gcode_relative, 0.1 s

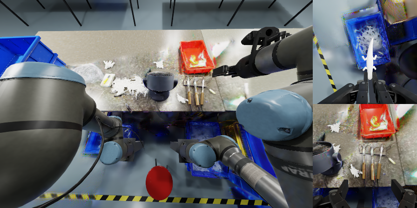R 369 -315 415, 46 -1 -89, 0 -100 1, 87. L 32 633 103, 0 0 -100, 96 -27 0, 12. Camera 77 -6 758, 37 2 -93, 2 -100 -1

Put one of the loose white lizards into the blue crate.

T2 G91 G1 X0.0 Y0.0 Z0.0 A0.0 B0.0 C0.0 S2.9
